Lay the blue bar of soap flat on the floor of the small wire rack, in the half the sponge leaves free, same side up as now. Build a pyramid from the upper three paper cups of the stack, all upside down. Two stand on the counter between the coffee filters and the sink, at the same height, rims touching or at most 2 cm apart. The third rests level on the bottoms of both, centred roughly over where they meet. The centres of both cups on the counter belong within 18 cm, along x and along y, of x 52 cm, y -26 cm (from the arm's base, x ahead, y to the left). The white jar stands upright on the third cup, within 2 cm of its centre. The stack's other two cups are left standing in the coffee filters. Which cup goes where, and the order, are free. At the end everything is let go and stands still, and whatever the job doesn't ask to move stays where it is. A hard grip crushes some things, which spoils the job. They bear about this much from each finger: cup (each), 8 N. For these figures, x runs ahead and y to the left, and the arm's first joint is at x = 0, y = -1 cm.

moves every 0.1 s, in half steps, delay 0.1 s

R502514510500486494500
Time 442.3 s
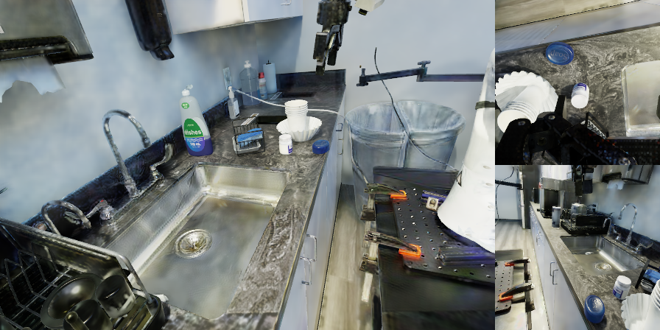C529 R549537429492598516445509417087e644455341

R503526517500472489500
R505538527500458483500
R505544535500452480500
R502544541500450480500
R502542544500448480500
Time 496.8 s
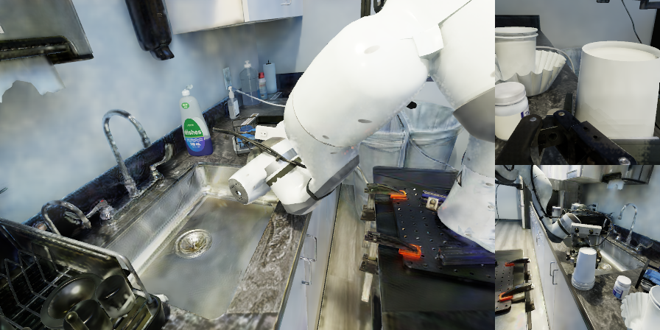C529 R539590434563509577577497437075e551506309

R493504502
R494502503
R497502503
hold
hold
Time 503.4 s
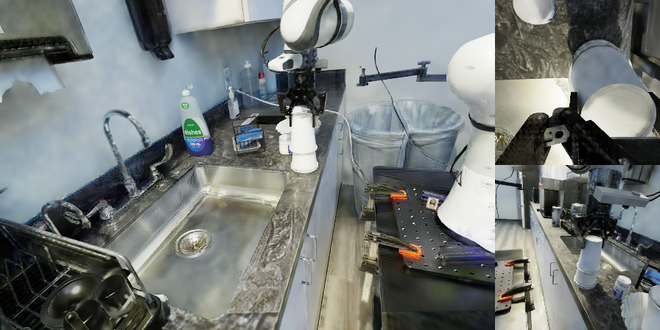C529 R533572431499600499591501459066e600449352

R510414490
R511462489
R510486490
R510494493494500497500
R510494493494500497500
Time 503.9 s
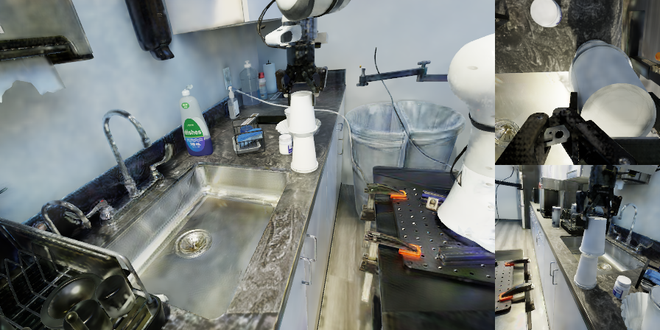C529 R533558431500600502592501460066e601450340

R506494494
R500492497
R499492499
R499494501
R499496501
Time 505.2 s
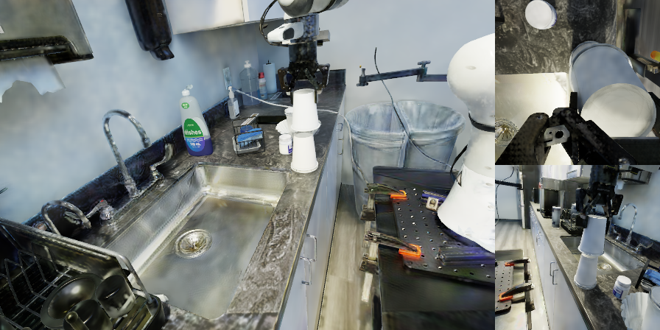C529 R536557433500600500591500459066e601450341

R535508593
R530510590
R524524590
R521536587
R508560566
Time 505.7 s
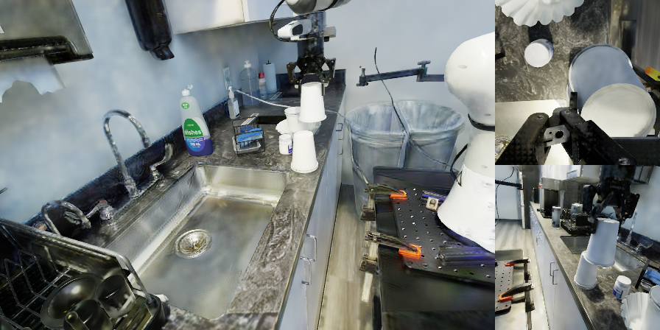C529 R544557447501600500591499458066e600449350

R496578541
R486596520
R482606507
R482610499
R483606497
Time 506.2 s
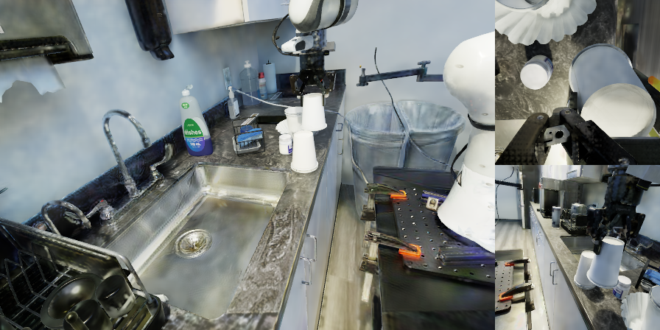C529 R546568453501600498592499460066e602449363

R483594497
R483582497
R483570497
R483560497
R482552496
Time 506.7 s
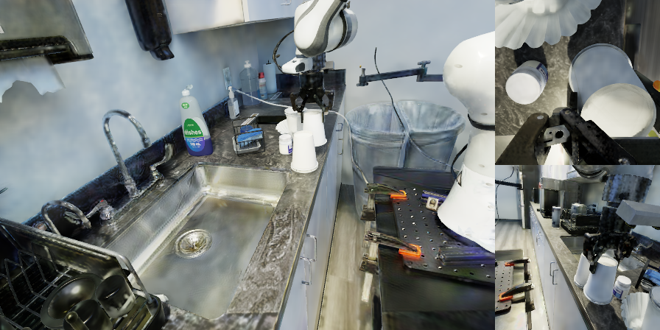C529 R546582453502600498591498460066e603451374

R482540496
R482536496
R484534496
R484534496
R484536493
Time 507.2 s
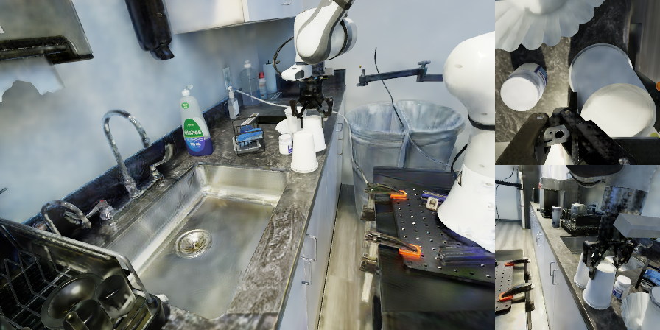C529 R546586453502600498591498460066e604452378

R484536493
R486530495
R484526496
R486520497
R486518497
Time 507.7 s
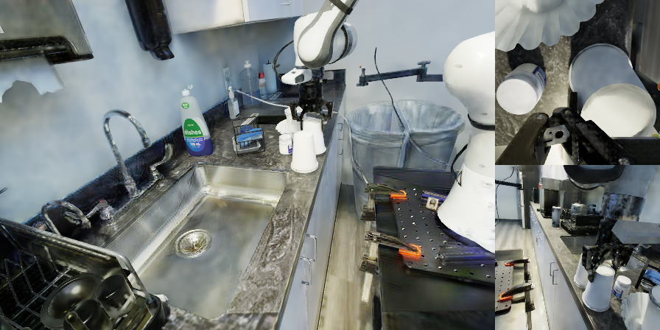C529 R545589452502600498591498459066e604452381

R486516497
R486516497
R489516495
R490512493
R493506496
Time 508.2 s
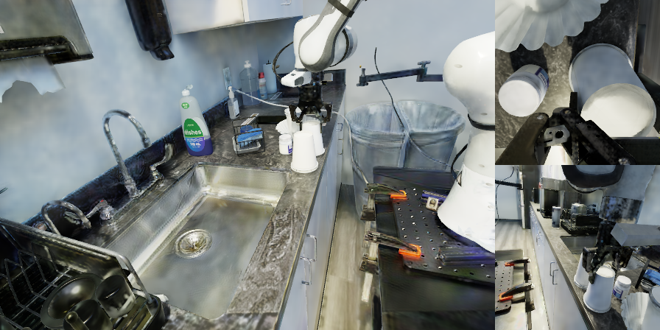C529 R544590452501600500591499460066e605453382

R496500499
hold
hold
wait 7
R501498501500500500521
R501498501500500500521
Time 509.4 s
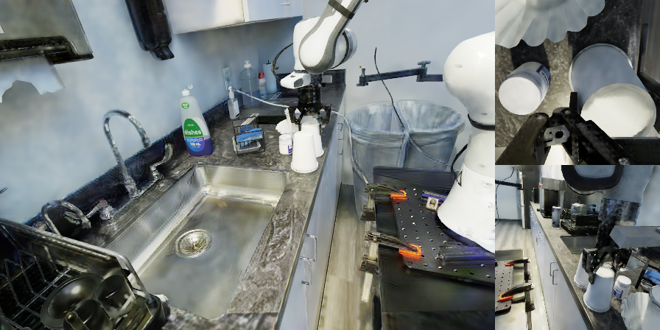C529 R544591452500600500592500460068e605453383

R501498501500500500517
R503498500500500500508
hold
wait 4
R487480468
R472458437
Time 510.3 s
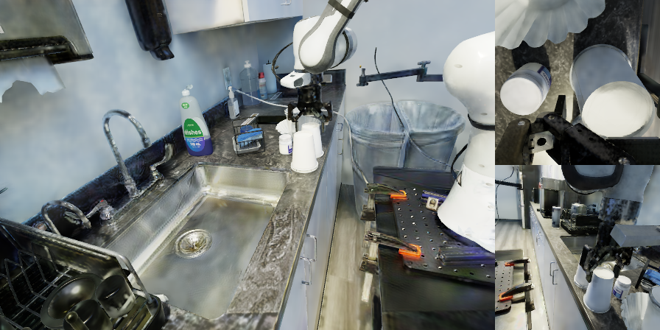C529 R543591452500600500591500459088e604453381

R462460413
R469470409
R480484417503498494500
R495496442
R498502453
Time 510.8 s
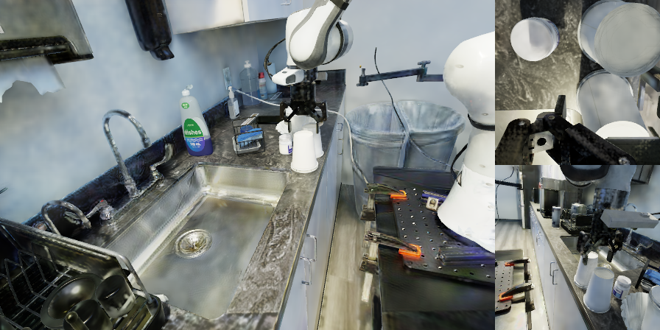C529 R535586439499600500592501460088e601450371

R497508460
R492510462
R491510463
R490508468
R493506476
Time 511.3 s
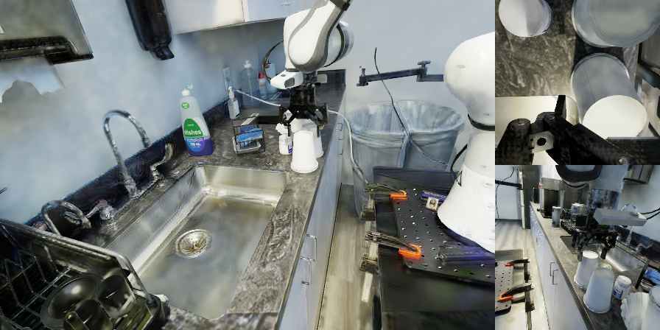C529 R534587433500600500592499461088e600450366

R494510483
R497514489
R497520492
R497520494501502501484
R496522496501500501484
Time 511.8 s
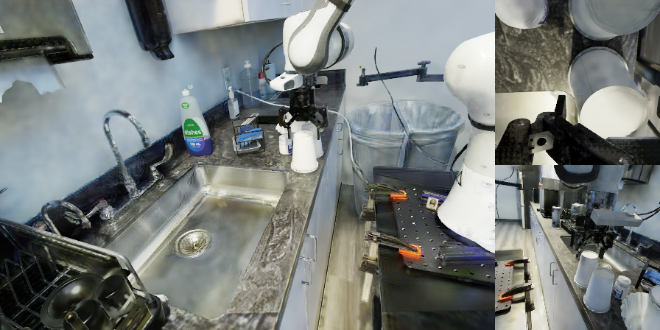C529 R534587431501600499592499460086e599450366

R494518497501500501488
R491516497
R491514497
R491514497
R491514497
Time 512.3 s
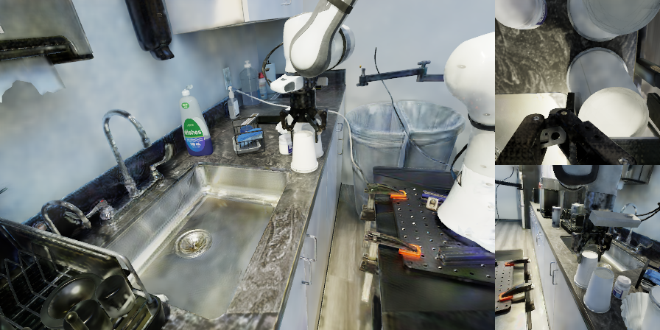C529 R534588431501600501592499460071e599450366

R494512497
R496508499
R497504500
hold
hold
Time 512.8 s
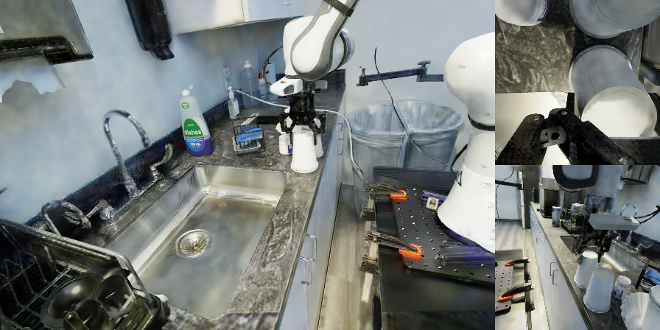C529 R533590430500600500592500460071e600450369

hold
hold
hold
R500498503
R500498503
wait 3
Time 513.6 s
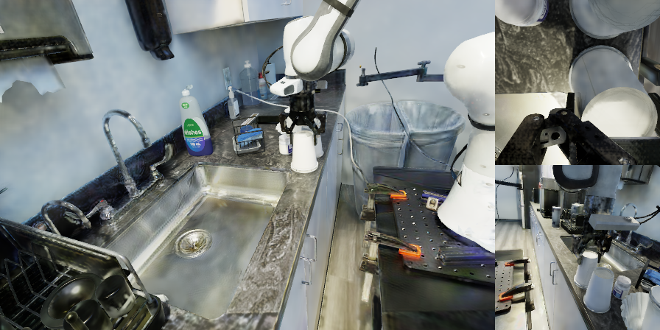C529 R533590431500600500592500460071e600450369

R500498500500500500495
R500498500500500500495
hold
hold
R501474499
R501448499
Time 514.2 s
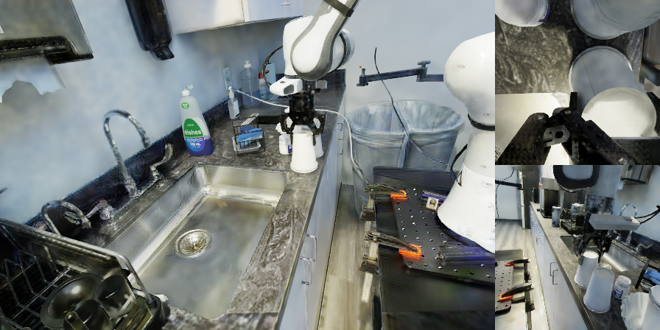C529 R533590431500600500591500460066e599450368

R501402499
R506364497
R506336494
R506322491
R504366487
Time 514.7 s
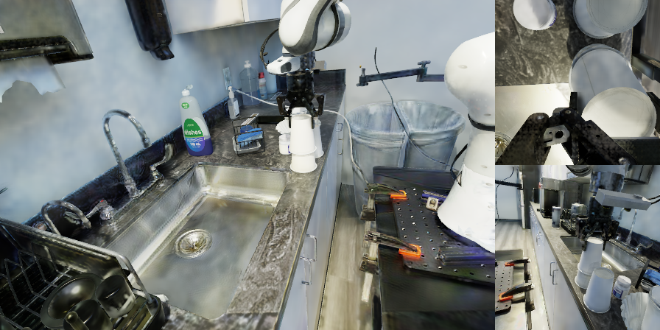C529 R533573433501600500591499458066e598449354

R504416484
R504462482497496503500
R503488483493496504500
R501496484490496504500
R500496483492496506500e500502492
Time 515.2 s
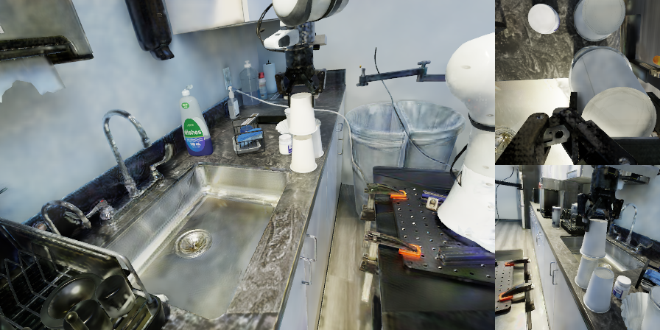C529 R533560433502600503591499458066e598451341

R498496487493498504500e500502492
R498496490
R501496496
R501496499
hold
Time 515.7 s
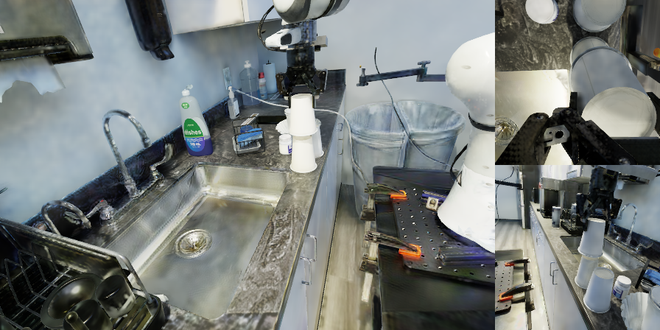C529 R533560431500600499591500460066e598451341

hold
hold
hold
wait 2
R510504524
R519504541
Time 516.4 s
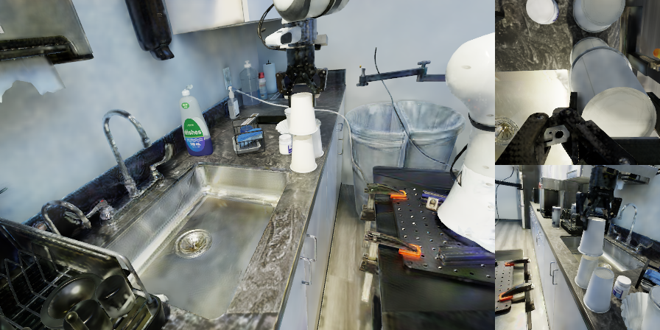C529 R533559431500600499591500459066e598451340

R521504548
R519508552
R511510549
R506510548
R501510545
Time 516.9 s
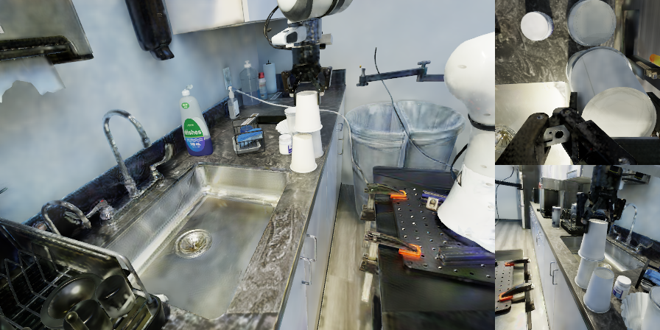C529 R538560436500600499591499458066e598451342

R496510541
R492514534
R491518527
R490522524
R490522521
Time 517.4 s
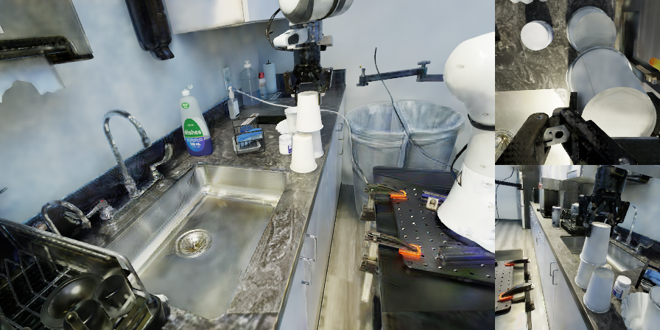C529 R540561439500600498591499458066e598450346

R492520520
R490516519
R492512517
R492510517
R492510517
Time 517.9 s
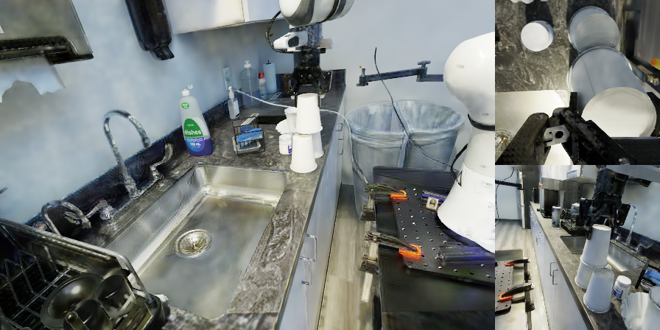C529 R539563440500600498591499459066e598450349

R492510517
R492508511
R493506507
R494502506
R496498504
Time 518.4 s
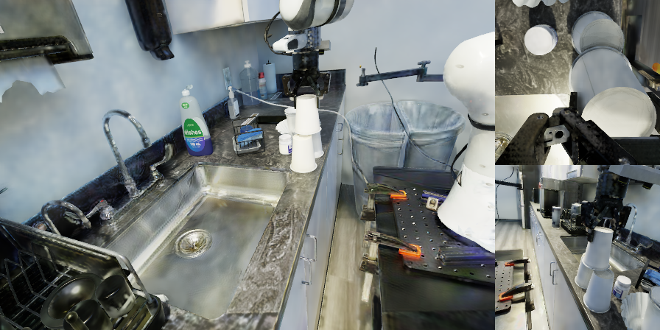C529 R539564442500600499592500460066e598449350

R497496503
hold
hold
hold
hold
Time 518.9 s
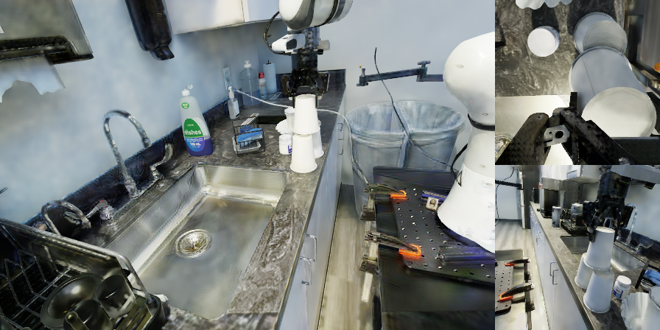C529 R538564442500600500591500459066e598449351

R503500497
R503500497
R503500497
hold
R503500497501500499521
R503500497501498499521
R503500497501500499517
R503500497501500499508
R504500499
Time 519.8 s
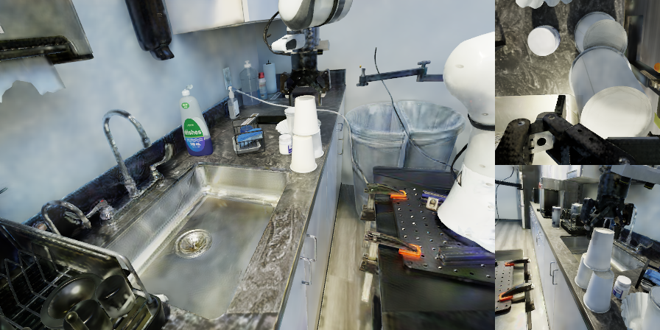C529 R538564442500600500591500460088e598449351

R504500499
R504500499
R504500499
R504500499
hold
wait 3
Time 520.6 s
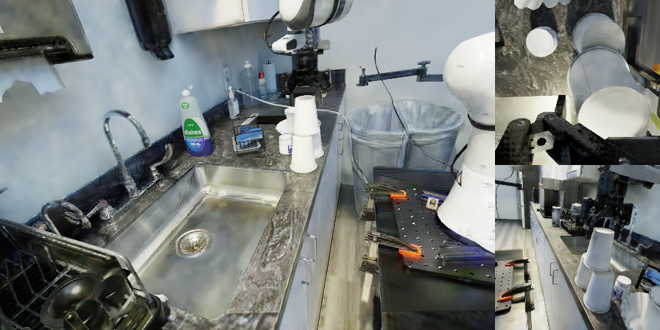C529 R539564442501600500591500459088e598450350

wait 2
R497456500
R497412500
R485398513496490501500
R471398527494478503500
R455432540490462504500
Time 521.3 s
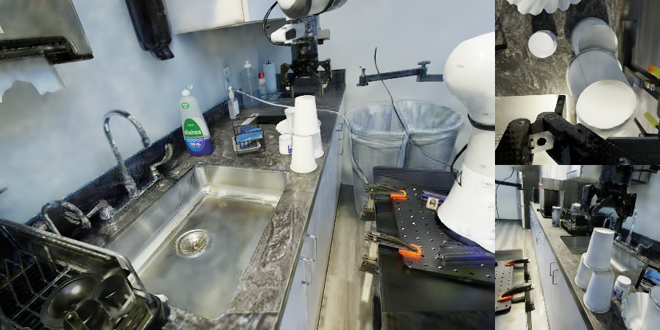C529 R539556443502600501592498460088e598450348

R448464553487454504500
R443490565482448505500
R435504570477446506500
R429510573476444507500
R426512576476444507500
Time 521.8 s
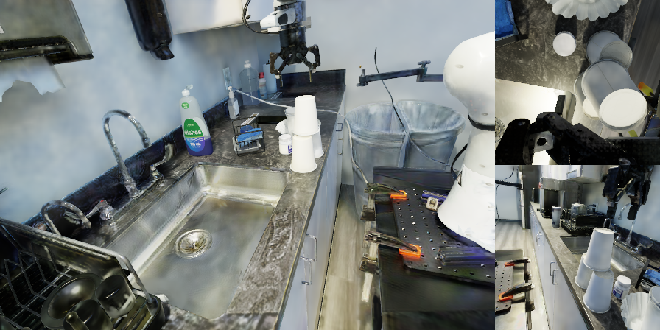C529 R532549451504600501599496486088e600450359

R435526565476444507500
R441538552477444506500
R455566532479448507476
R465584516480452506476e525550630
R473572505485464504481e523542600
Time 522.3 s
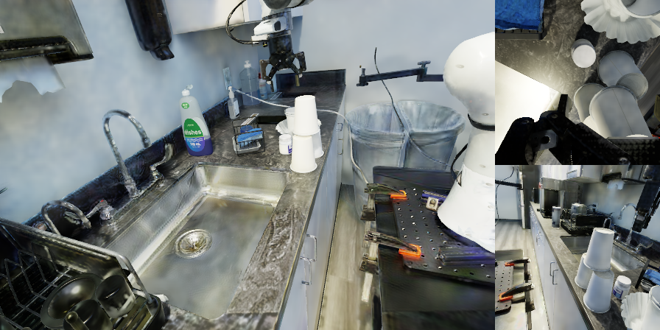C529 R525555461505600494598496517079e603453383

R475576503489478506491
R477580506492486509500
R479584507494492509500
R483572503496494507500
R486570500496498504500e514532555
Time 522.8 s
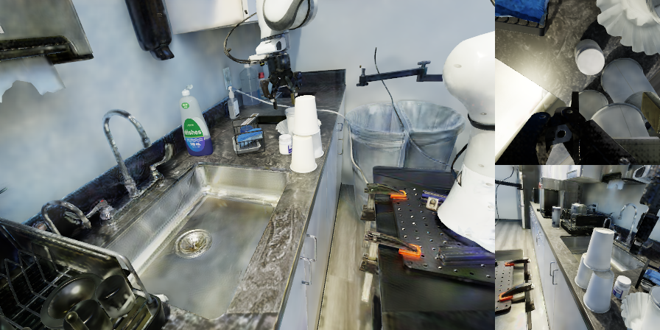C529 R524568461506599490596497529064e605459395

R487564502e511530549
R486560500
R484554499497498506500
R486548497497498506500
R486540497497498506500
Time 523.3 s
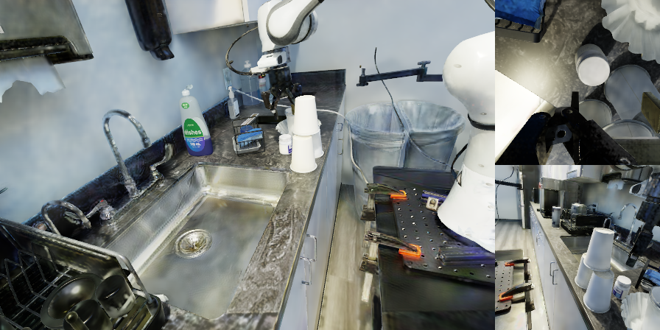C529 R524577461506599489596497529064e607462401

R489538497
R490536499
R492536500
R492536500
R490532502
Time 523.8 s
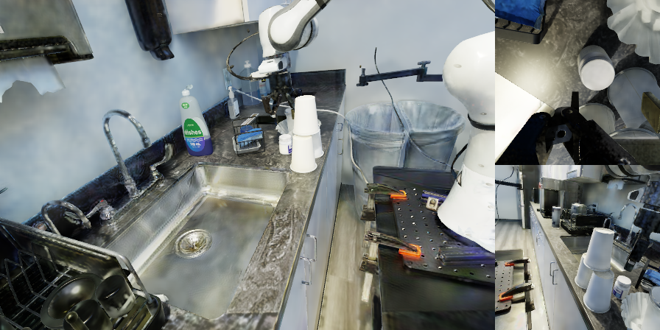C529 R524580461505599489596498530064e607464403

R490526502
R489522500
R489518500
R489518500
R489518500
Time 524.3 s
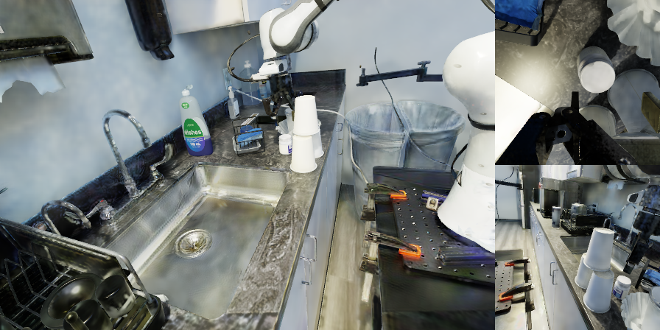C529 R524582461505599489596499529064e607464404

R490516499
R493512499
R496506501
hold
R500496503
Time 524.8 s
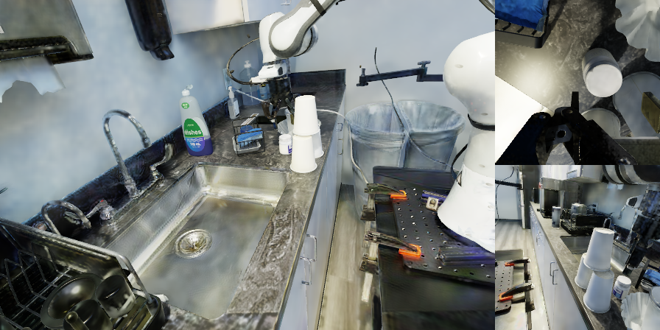C529 R523585461504599488595500530064e607465405

R500496503
R500496503
R500496503
R500496503
R501496501
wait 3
R501526499
R500550500
R499556499
R496564496
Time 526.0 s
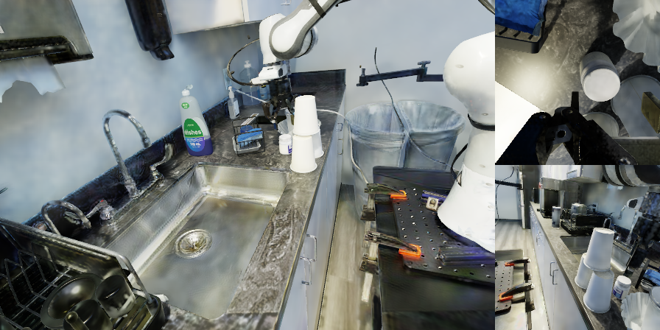C529 R523586462505599489595499530064e606466406

R494562494
R496556496
R496548496
R496536496
R496528496
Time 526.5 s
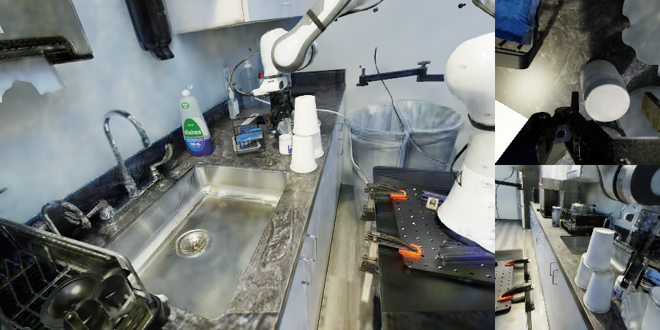C529 R523596462505599488595499530064e606470411

R496526496
R497526497e506516517
R497526497e505518518
R496528496
R493524496
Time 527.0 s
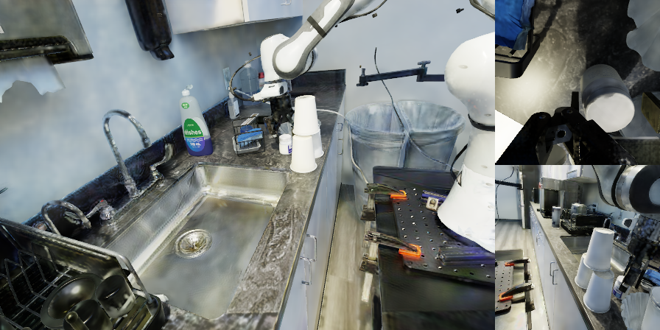C529 R523599462505599489595498530064e605472413

R494516497
R496510499
R497506500
R496506501
R496506501
R497506500
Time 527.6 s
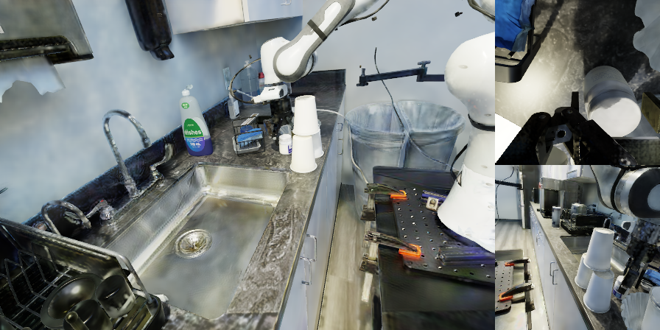C529 R523601461505599488595499530064e605474414

R500504500
hold
hold
hold
hold
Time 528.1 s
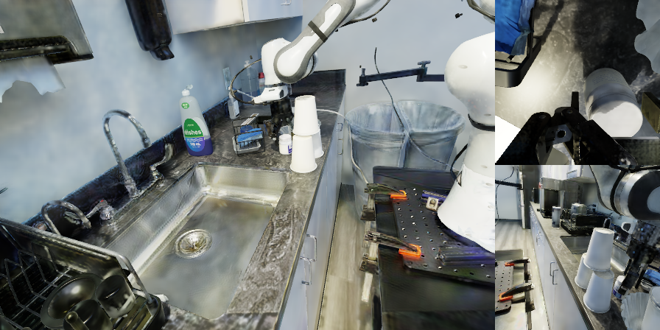C529 R523602461504599488596500530064e606474415

hold
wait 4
R500498497500500500460
R500498497500500500460
R500500497500500500460
R501500499500500500460
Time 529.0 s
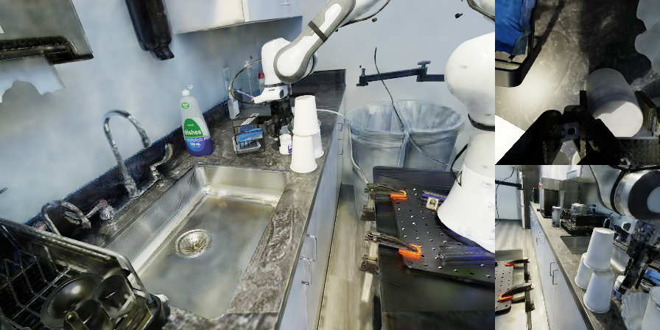C529 R522602461504599488595500530049e606474415

R501454499500500500460
R500408500500500500460
R503366500499500499460
R510340498
R513328498e519436426
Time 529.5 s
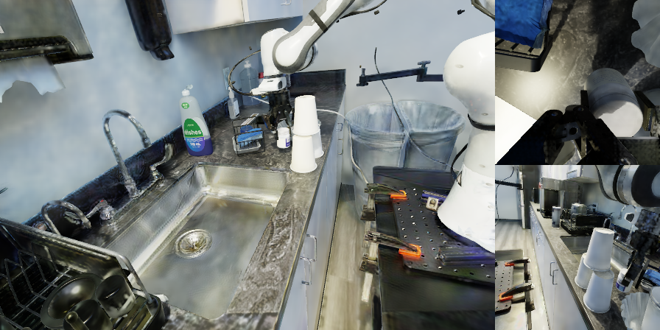C529 R521592462501599488596502529048e608471412

R513326496500498494490e514440428
R511330494
R510336493
R508338491494498497490
R507336490494496497490
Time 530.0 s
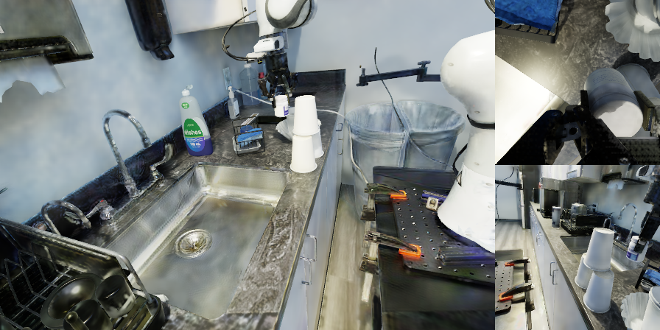C529 R521563463503600491596500528048e611461400

R522350469494496497490e503460428
R537366447494496497490e503452400
R555410428494496497490
R568452418496498496490
R569490420496498493490e560478441
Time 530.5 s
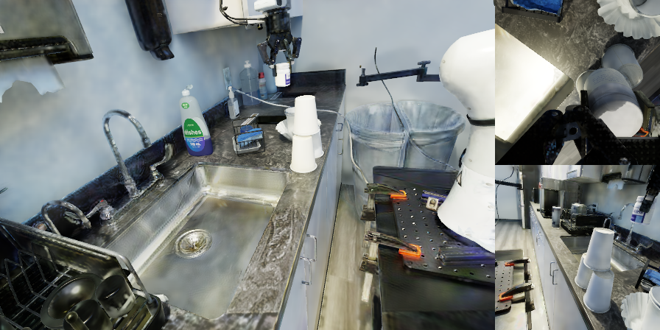C529 R525538459501599490596502528048e614455388

R565520418496498493490e580496475
R555524426494498497490
R541518437493498502490
R529512444493500504490
R519508454492500506490
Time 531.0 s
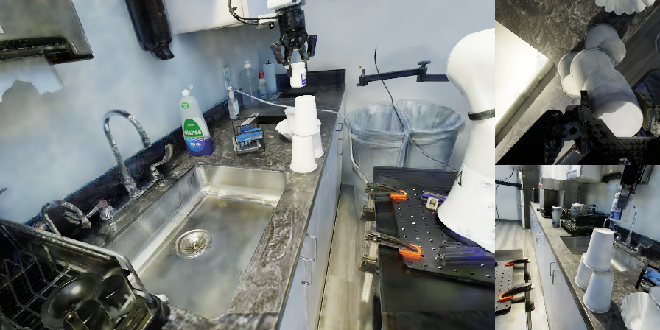C529 R535539449506599491596497529048e622452380

R512512462493500504490
R508516469494500503490
R507520473
R507524476
R505524477
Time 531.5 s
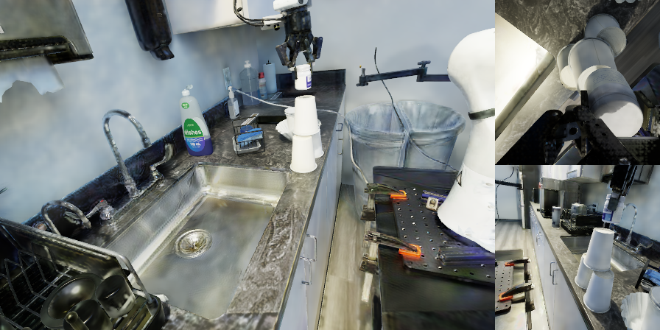C529 R537541445505599490596498529048e629453381

R505524477
R503518480
R501512482
R500508483
R500506486
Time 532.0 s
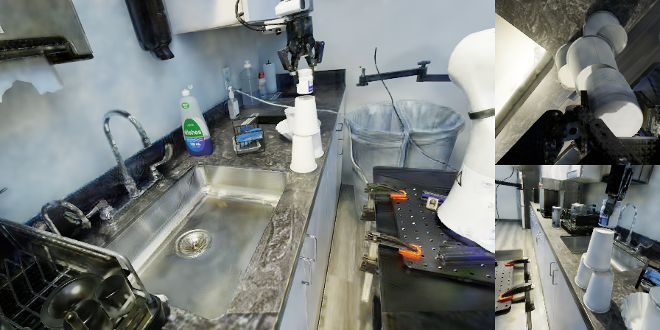C529 R538544444505599490596498530048e630453381

R500504486
R500504486
R500504489
R500504492
R499502496
hold
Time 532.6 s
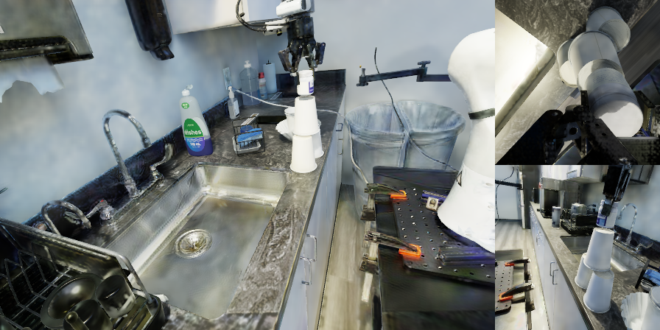C529 R538544442504599489596499529048e631454382

hold
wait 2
R499506501
R499512501
R499518501
R500518503
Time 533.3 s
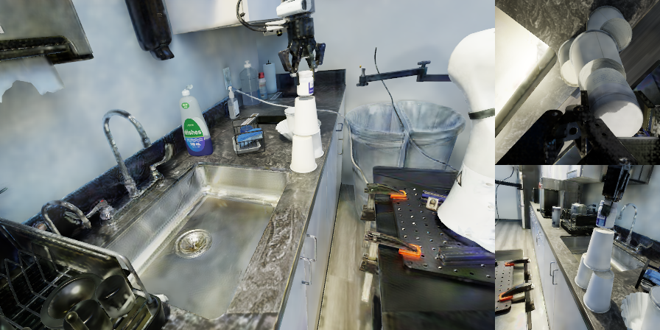C529 R538545442504599488596500529048e632454382

R501514504
R501510504
R500508506
R500506506
R500504506
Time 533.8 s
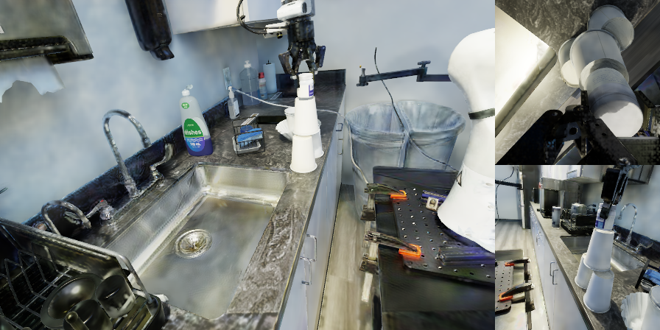C529 R538546442504599488596500530048e632454382

R500504506
R499502504
hold
hold
R500496503
